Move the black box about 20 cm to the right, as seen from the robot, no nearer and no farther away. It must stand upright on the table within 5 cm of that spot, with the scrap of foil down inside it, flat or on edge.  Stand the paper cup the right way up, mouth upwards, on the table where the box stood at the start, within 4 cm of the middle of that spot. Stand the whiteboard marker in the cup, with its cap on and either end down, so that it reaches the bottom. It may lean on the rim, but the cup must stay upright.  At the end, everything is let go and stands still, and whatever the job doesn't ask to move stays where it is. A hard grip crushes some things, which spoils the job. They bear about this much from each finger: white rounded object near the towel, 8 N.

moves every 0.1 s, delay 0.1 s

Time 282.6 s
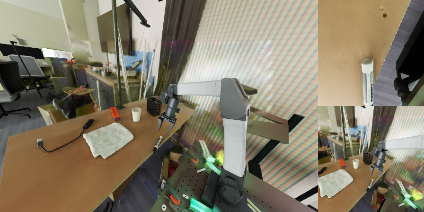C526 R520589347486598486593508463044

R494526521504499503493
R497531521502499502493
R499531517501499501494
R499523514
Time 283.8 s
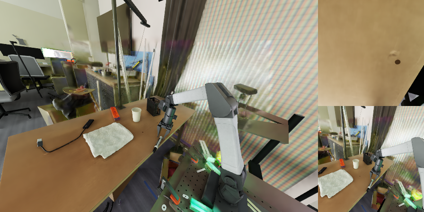C526 R520606354485598487592508461035

R501508500
R502507499
R501504500
hold
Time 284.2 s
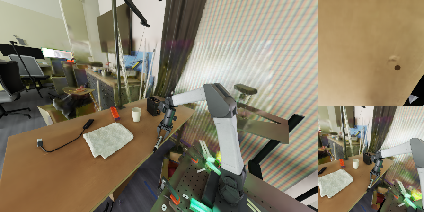C526 R520609353486598486592508461035

hold
hold
hold
hold
R500499501500499500493
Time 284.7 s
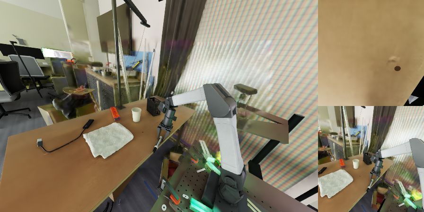C526 R520609353486598486592508462035

R500499501500499500493
R500499501500500499487
R500499501500500500487
R501499501500500499493
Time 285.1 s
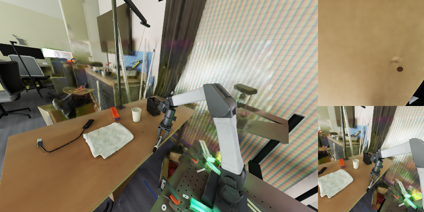C526 R520609353485598486592509463016

R501499501500500499491
R501499501500500499494
R501499501500500499494
R501499501501500499491
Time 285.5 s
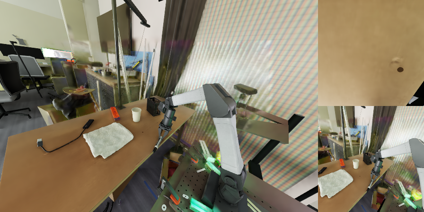C526 R520609353486598486592508463015

R501499500501500499494
R500499500501500500495
R500499500501500500495
R505492497501498498490
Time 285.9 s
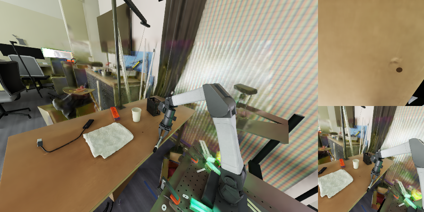C526 R520609353486598486593508463015

R510485494502496497490
R505468498508492499490
R498451505514489502490
R485442516520486505490
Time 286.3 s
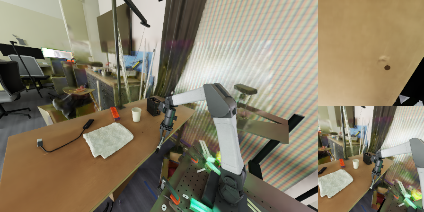C526 R523607353491599486594504466015

R475441522524484507490
R471449522523483507490
R473457519521483505490
R475460520521483504490
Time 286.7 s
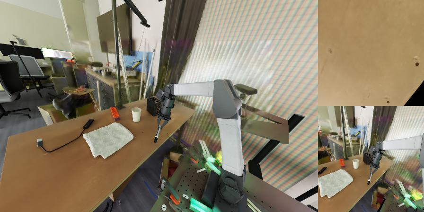C526 R515591361484598507597517482015

R475460521521483503490
R474462522521482503490
R473465522520482502490
R473470521519482501490
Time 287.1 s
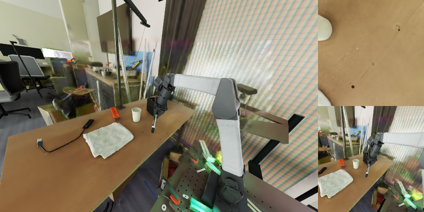C526 R507577369476593527597524503015

R472473521519483501490
R472472521520483501490
R470469522521482502490
R466466525522482504490
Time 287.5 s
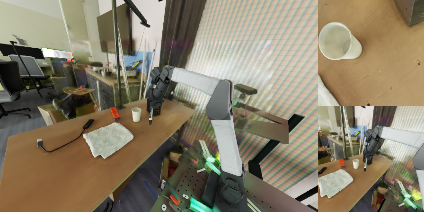C526 R498566377467585542594523526015

R463466527523482505490
R461469528524482505490
R460472528524482505490
R459476528525482505490
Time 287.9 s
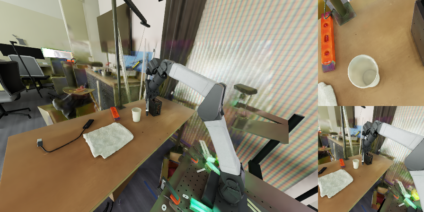C526 R490557385457574552588521543015

R458478529525483506490
R467484520518487505490
R465485521518487506490
R465487520518486506490
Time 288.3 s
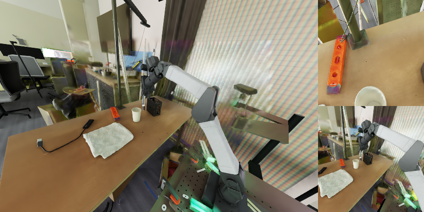C526 R481552394448561560581513557015

R469489516516488506490
R470494515514488505490
R473500513512490504490
R475505512510490503490
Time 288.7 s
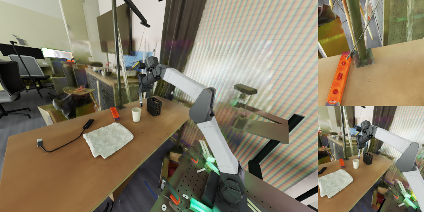C526 R475550401440549563574506566015

R479507509507492502490
R482509507505493502490
R484509505504494502490
R485507504504494502490
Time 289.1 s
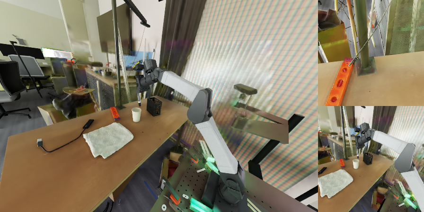C526 R472552403437546563572502570015

R484507503503494502490
R486507502502495501490
R487509503502495501490
R488507502502496501490
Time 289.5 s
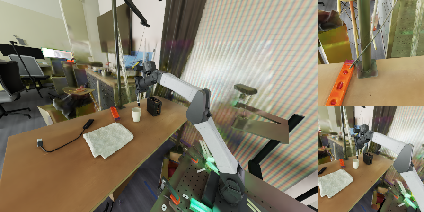C526 R469554405436545562570500572015

R489502501502496502490
R490499500502496503490
R491500500501497503490
R491499499501497503490
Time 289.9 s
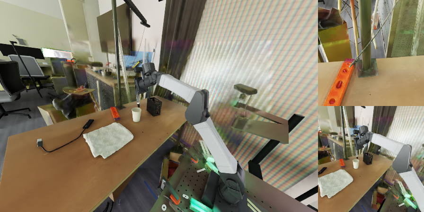C526 R469555405435545562569500572015

R492500499501497502490
R492501499501497502490
R493501499501497502490
R494503499
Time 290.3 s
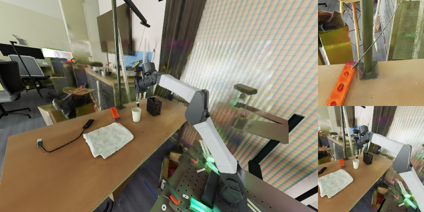C526 R467554405433542561568500573015

R497505498
R499502498
hold
R501495499
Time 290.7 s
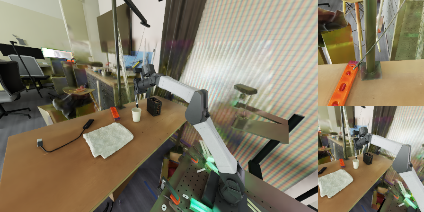C526 R467556405433543560567501574015

R501495500
R501495500
R501495500
R501495500
R501495499
R501495499
R501495499
R501495500
R501495500
R501496500
R501497499
hold
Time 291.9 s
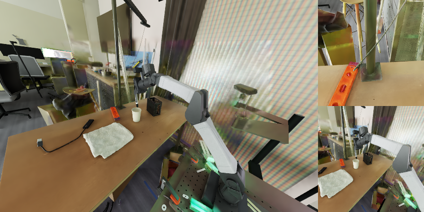C526 R467555405433543560567501574015

hold
R498498503502501502490
R495497506505501505490
R496511505504501504490
R497524503503500503490
R498530503502500503490
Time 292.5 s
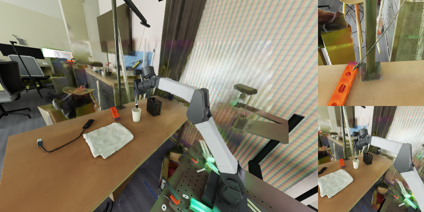C526 R466560406432542560567501574015

R498531503502500503490
R497516503503500504490
R498510502503501504490
R498504502504501504490
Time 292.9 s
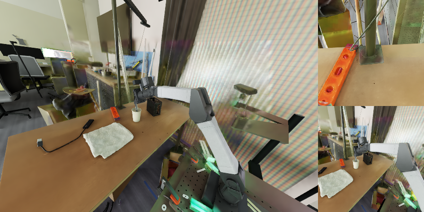C526 R467575405434546559567501574015

R499507501503501503490
R500509501
R501508500
R501507501501500502490
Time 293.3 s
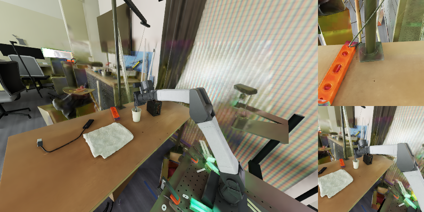C526 R467579405433545560567501574015

R501505500
R500500501
R499501500
R500504499501500501490
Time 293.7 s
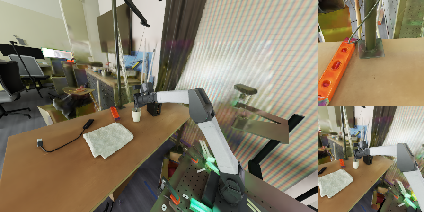C526 R467582405433545560567501574015

R500505499
R501505499
R501505500500501500490
R501504499
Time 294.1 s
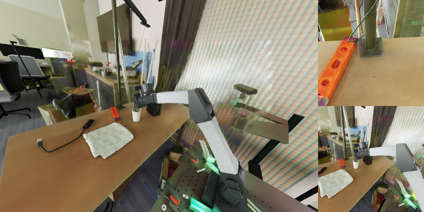C526 R467583405433545560567501574015

R501502500
R501503500
R501503500
R501502499
R501503500
R501502500500500500540
R501501500500500500540
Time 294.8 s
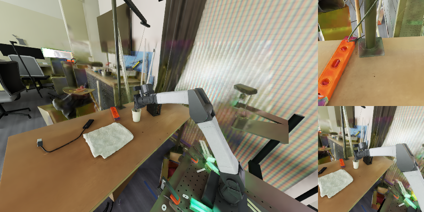C526 R467584405433544560567501574020

R501501499500500500540
R500500499500500500520
hold
R501498500
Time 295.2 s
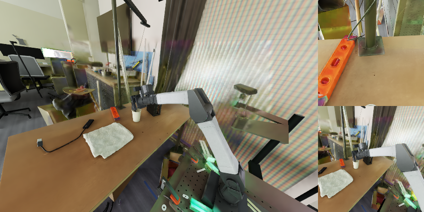C526 R467585405433545560567501574061

hold
R501498500
R500498500
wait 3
R505496495
R510492490
R520489481498500499500
R525485476498500498500
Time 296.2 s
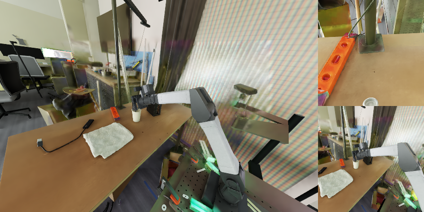C526 R470584402434546559567501574061

R529485473497500497500
R520491481498500498500
R520496482497500497513
R520502481496500495513
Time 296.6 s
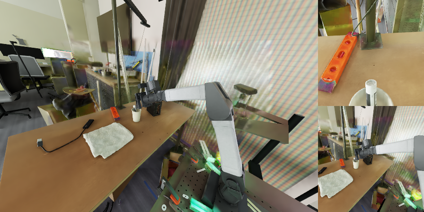C526 R478574395434545559567501574067

R523507479494500494507
R520505481495500494500
R516503485496500496500
R513504487496500496500
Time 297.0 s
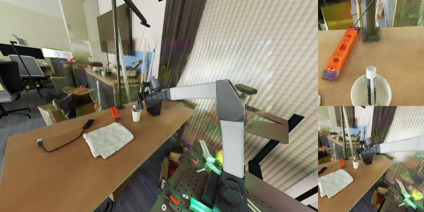C526 R483573390435549558567501574075

R512507489496500496500
R511508490496500496500
R510509491496500496500
R508509492497500496500
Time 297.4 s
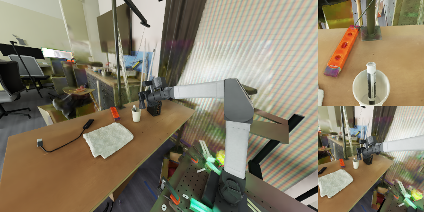C526 R486571387435550558567501574075

R507507491497500497500
R506507490497499497500
R505507492497500497500
R503508494497500497500
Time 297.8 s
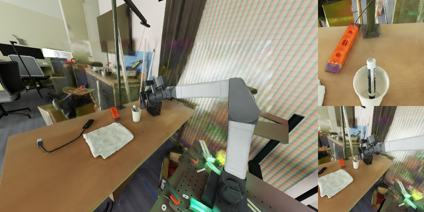C526 R488570385436550558567501574075

R502510496497500497500
R502511496497500497500
R501511496497500497500
R501510497498500497500
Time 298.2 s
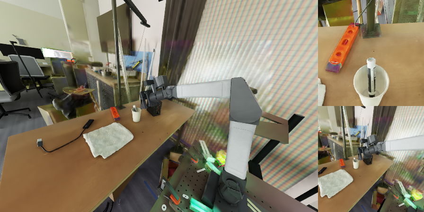C526 R489569385436551557567501574075

R501510497498500498500
R500508498
R499507498
R499505499
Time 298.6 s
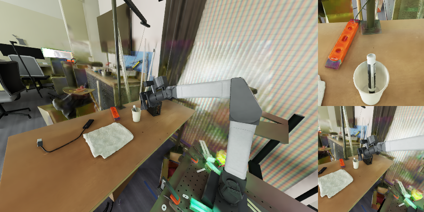C526 R489571384437553557567501574075

R499503500
R499503500
R499503501
R499503501
R499503501
R499503501
R499503501
R499503501
R499503501
R499503501
R499502501
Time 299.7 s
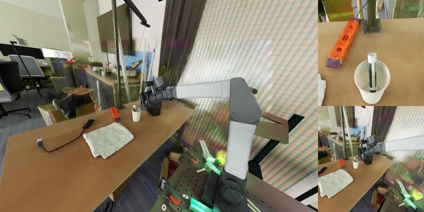C526 R489571384437553557567501574075

hold
hold
hold
hold
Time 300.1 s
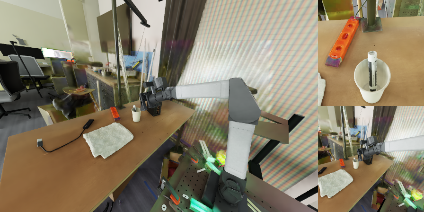C526 R489572384437553556567501574075

hold
hold
hold
hold
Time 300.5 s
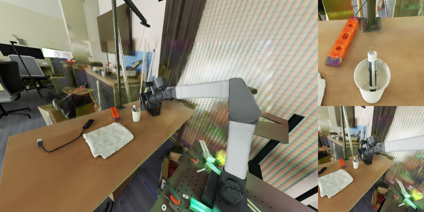C526 R489572384437553556567501574075

hold
hold
hold
hold
